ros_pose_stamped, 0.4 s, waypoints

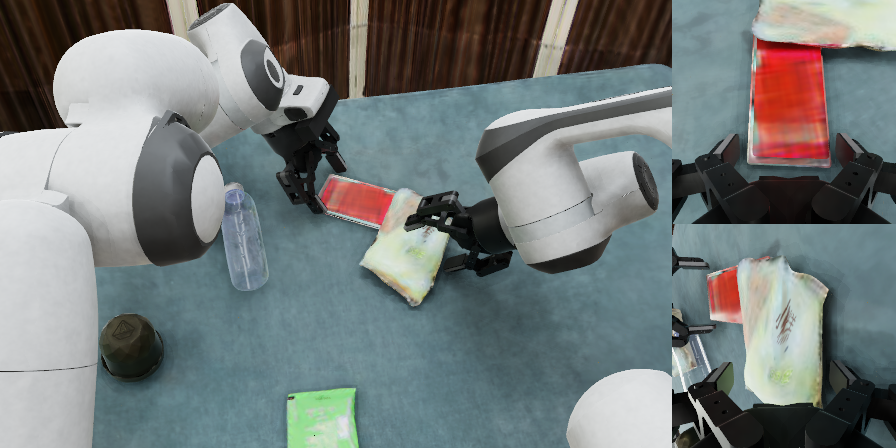R 494 -196 43, 36 59 -72, -37 -62 -69, 85. L 642 -75 21, -25 -45 -86, -87 49 0, 85. Camera -99 39 887, 61 -10 -79, -16 -99 0
right_pose: {position: {x: 0.4939, y: -0.1956, z: 0.0432}, orientation: {x: -0.893, y: 0.249, z: -0.102, w: 0.361}}
right_gripper: {position: 0.0849}
left_pose: {position: {x: 0.6422, y: -0.0746, z: 0.0208}, orientation: {x: 0.487, y: -0.831, z: 0.137, w: 0.232}}
left_gripper: {position: 0.0849}

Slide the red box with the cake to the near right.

right_pose: {position: {x: 0.4930, y: -0.1974, z: 0.0443}, orientation: {x: -0.894, y: 0.249, z: -0.103, w: 0.359}}
left_pose: {position: {x: 0.6429, y: -0.0723, z: 0.0200}, orientation: {x: 0.488, y: -0.831, z: 0.135, w: 0.231}}
